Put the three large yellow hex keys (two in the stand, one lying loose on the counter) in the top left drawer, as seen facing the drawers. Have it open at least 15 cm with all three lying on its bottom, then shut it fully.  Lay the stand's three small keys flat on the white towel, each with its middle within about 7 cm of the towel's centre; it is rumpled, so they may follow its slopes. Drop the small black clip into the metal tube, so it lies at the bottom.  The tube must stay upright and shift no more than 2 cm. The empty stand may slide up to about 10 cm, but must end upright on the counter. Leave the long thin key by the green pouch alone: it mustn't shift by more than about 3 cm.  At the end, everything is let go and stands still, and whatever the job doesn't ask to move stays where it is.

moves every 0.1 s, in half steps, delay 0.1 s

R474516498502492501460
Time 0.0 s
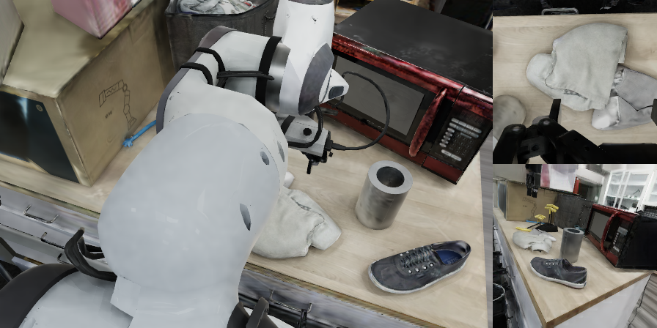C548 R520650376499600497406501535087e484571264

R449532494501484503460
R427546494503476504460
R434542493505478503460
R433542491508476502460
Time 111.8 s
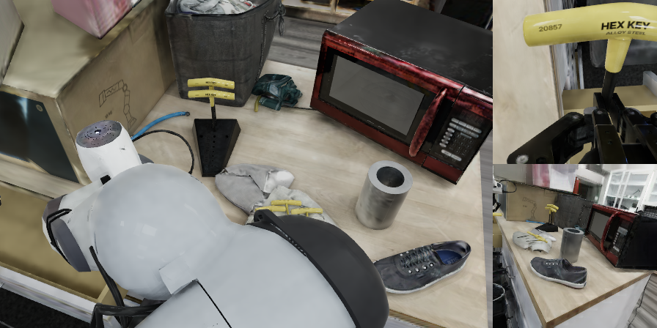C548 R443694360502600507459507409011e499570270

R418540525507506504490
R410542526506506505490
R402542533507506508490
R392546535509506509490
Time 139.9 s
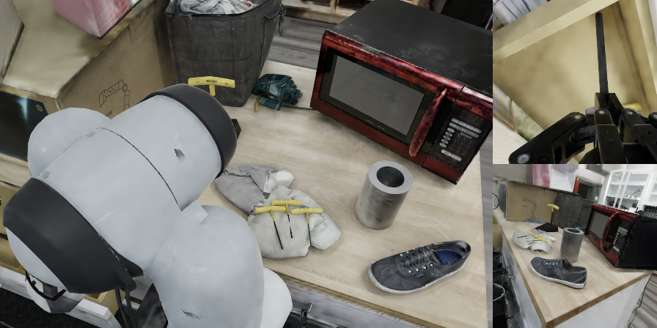C548 R401714361474594520430495429008e473570306

R468582533508498497491
R468586542509498496491
R464588549509498496491
R464584553509498496491
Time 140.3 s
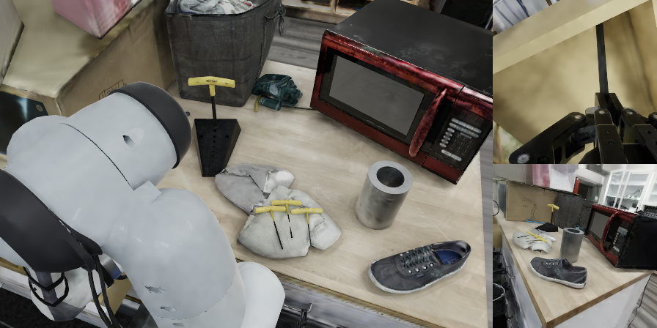C548 R400726362477595520430498429008e461575312

R458586561507500495491
R452588568506500492491
R458570557507500495491
R468574553506500492491
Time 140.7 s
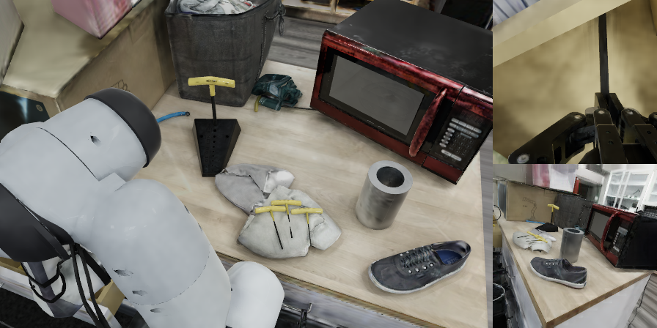C548 R395735368479595521429500430009e452582318

R477576549505500491491
R483574547503500490491
R486562540503500490491
R489556539504500493491
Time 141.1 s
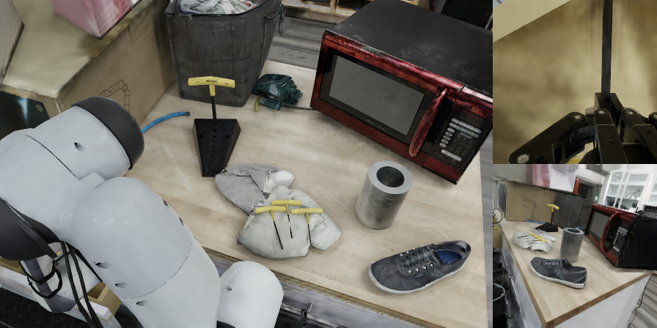C548 R393742373482596521428502430009e445588321

R491550536504500493491
R490546533505500494491
R490542533505500494491
R491538531504500496491
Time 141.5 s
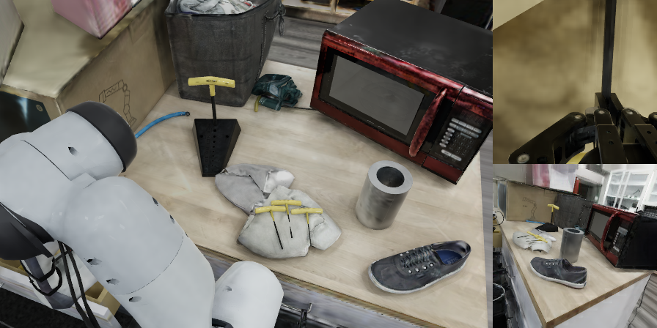C548 R393746375485597521428504431009e442592323

R489536530504498496491
R489534530504498496491
R489532530504500496491
R490528529
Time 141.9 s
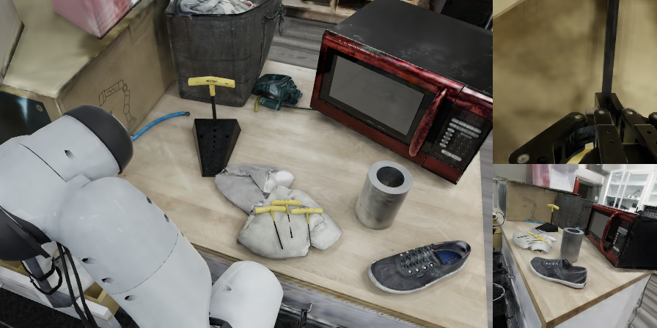C548 R393749377486597521428505431009e440594324

R489522526
R491518522
R490516520
R490514520
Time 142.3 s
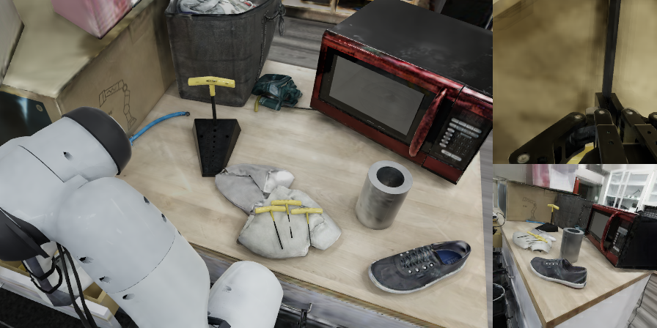C548 R393750378487597521428505431008e439595324

R491514518
R490512515
R493510510
R495506506
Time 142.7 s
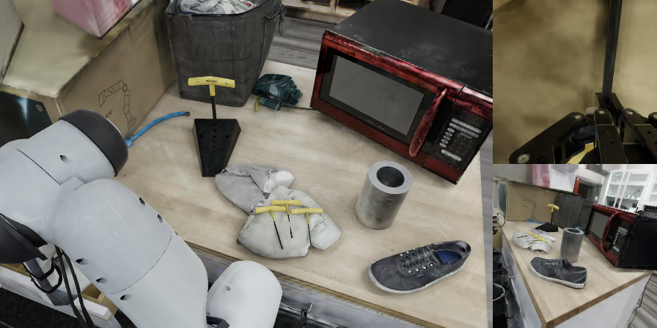C548 R392751380488597523428507431008e438596324

R496504503
hold
hold
hold
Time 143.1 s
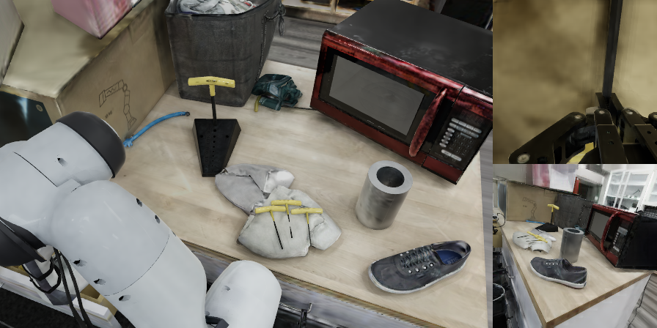C548 R391751380488597523428507431008e437597324

R501498498500498500518
R501494498500498500518
R499474484503500499518
R494454468504502497510
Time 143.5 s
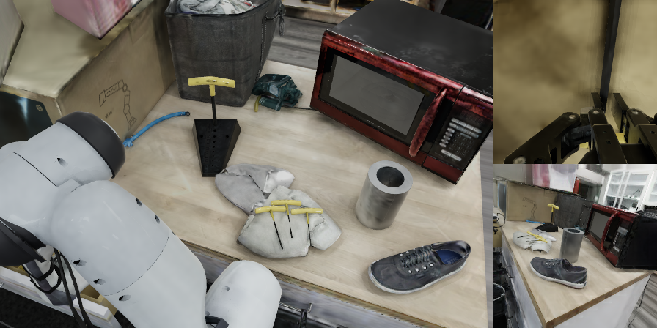C548 R392752380488597523428508431026e437597322

R503428459509506505500
R517408448509510513500
R536372455508508524500
R552344468504506531500
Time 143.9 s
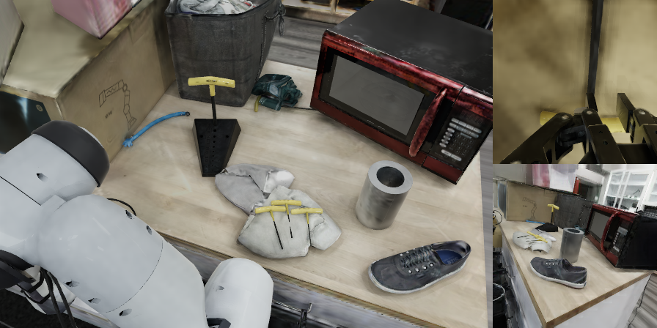C548 R389744377484594530427510432027e438592316

R551370479501506525500
R555356485498502526500
R550346485500500531500
R560334497503500533500
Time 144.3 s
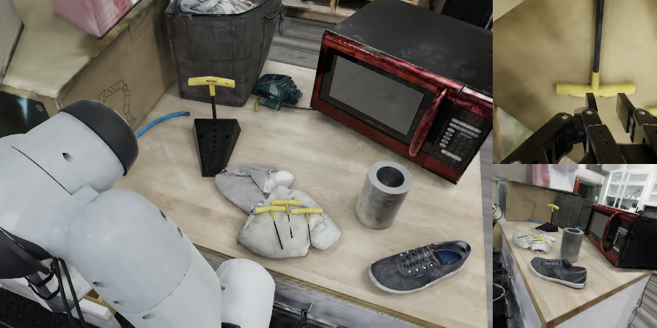C548 R394727379473590534425502434027e451582315

R555370494501502525500
R564370499503504524500
R569374510504508522500
R580368527509514522500
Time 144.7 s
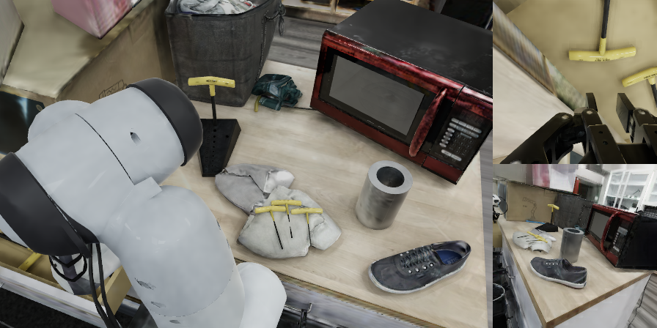C548 R400709383463585537424495435027e469573313

R587384537509516518500
R585404536509518513500
R580424532506518510500
R561448517504512504500
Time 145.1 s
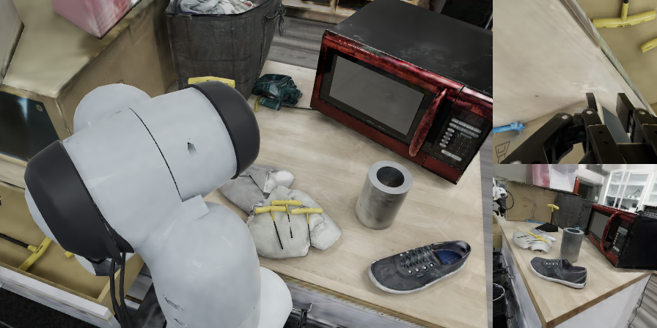C548 R411695393461580545419493442027e480569309

R562456523504512502500
R567462532505514498500
R576460541505518498500
R563466530505514498500
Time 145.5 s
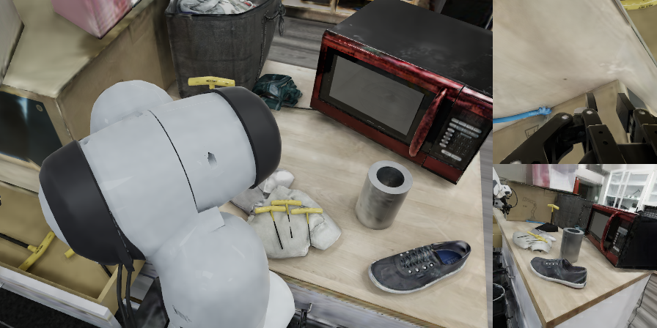C548 R419691401464578551414494449027e484568307

R562464533505512498500
R563464539506514496500
R569460550508516497500
R553464541506512496500
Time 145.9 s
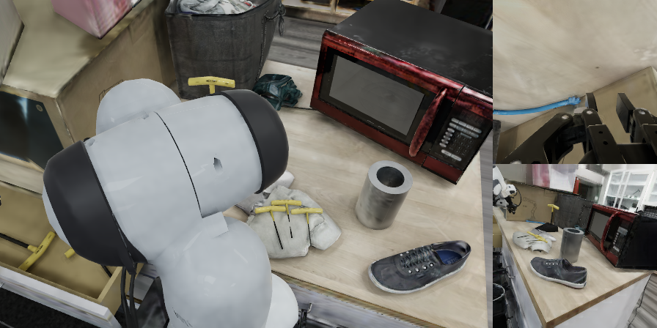C548 R428688409469576557410496457027e485568306

R553462542506512496500
R556462549506512496500
R563460557508514497500
R553466545505512498500
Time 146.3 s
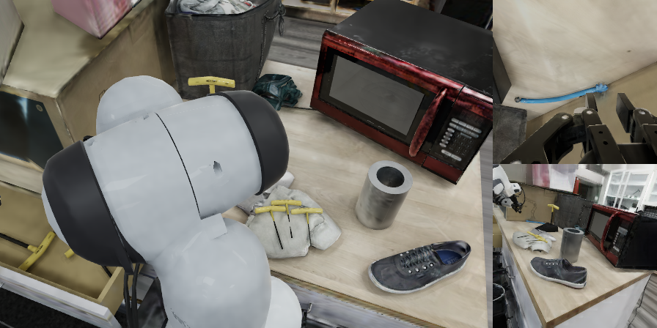C548 R436683417475574562407499464027e485568306

R554468548505512498500
R554470552505512498500
R561470560505514498500
R551476550505510498500
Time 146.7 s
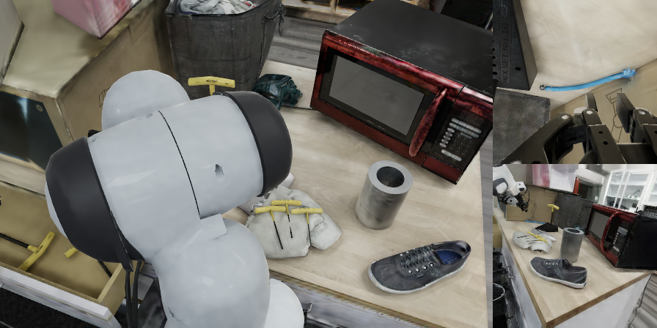C548 R446679426481572567404500472027e486568307

R552478553505510498500
R555478555505510498500
R564474564507512499500
R555476555505510498500
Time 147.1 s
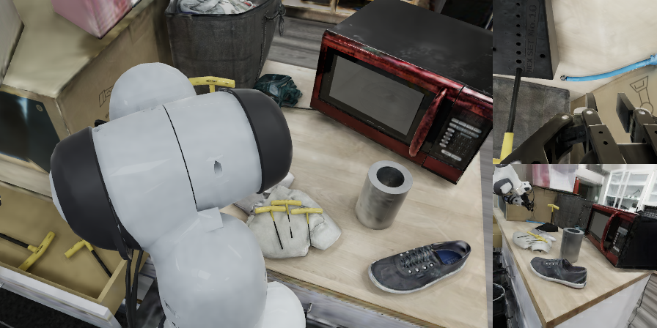C548 R452677433484570569403500477027e486568309

R559476557507508499500
R561476558506508501500
R568474561508508502500
R559478552505508503500
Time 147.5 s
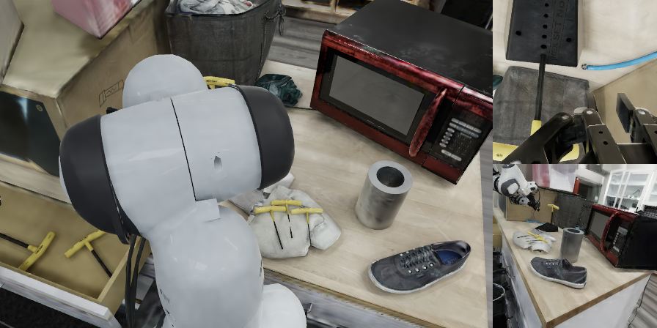C548 R461674441488568572402502482027e487569313

R551480546505508503500
R540482540504506504500
R531482536504506504500
R531484531504506504500
